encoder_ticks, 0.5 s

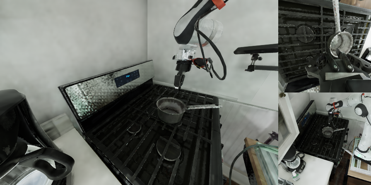R joints -7 8 -25 -123 18 121 -41, 467 -227 194, 0 27 -96, 2 96 27, 39. Camera 366 275 444, 53 -70 -48, -81 -59 -4
1970,2133,1762,649,2257,3427,1581,39

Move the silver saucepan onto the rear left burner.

1970,2184,1785,610,2306,3510,1549,31
